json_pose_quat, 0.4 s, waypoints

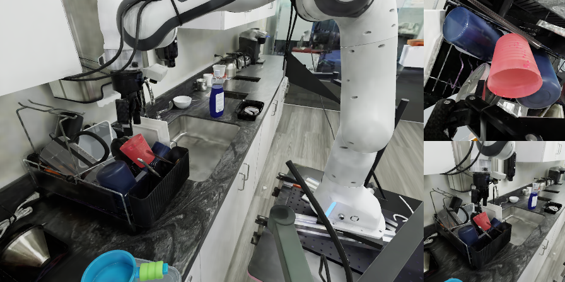R 574 278 423, -5 12 -99, -52 84 13, 88. Camera 94 670 741, 42 -74 -53, -87 -49 0
{"arm": {"position": [0.574, 0.278, 0.423], "rotation": [0.006, 0.273, -0.960, -0.065], "gripper": 0.088}}

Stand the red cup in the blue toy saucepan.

{"arm": {"position": [0.579, 0.283, 0.376], "rotation": [0.017, 0.269, -0.961, -0.066]}}
